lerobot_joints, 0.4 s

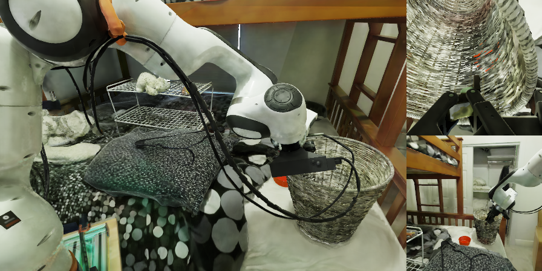R joints 35 20 -34 -116 69 153 -112, 697 46 215, 50 29 -81, -78 55 -29, 48. Camera 233 -357 629, 32 81 -48, 92 -39 -5
{"j1.pos": 34.8, "j2.pos": 20.0, "j3.pos": -34.1, "j4.pos": -115.9, "j5.pos": 68.8, "j6.pos": 152.5, "j7.pos": -112.5, "grip.pos": 55}

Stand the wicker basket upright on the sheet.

{"j1.pos": 35.5, "j2.pos": 18.6, "j3.pos": -35.0, "j4.pos": -116.8, "j5.pos": 67.3, "j6.pos": 152.3, "j7.pos": -111.5, "grip.pos": 99}
